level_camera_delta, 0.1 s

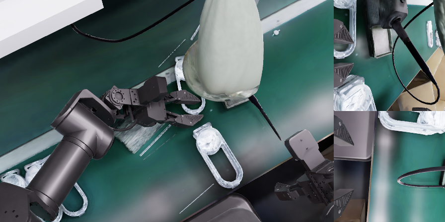R 309 1000 124, -9 98 18, 83 -2 55, 81. L 75 1024 305, 80 59 15, 18 1 -98, 37. Camera 1051, 0 96 28, 100 0 0

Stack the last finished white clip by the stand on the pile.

R500500500500500500501 L502506499500500500495
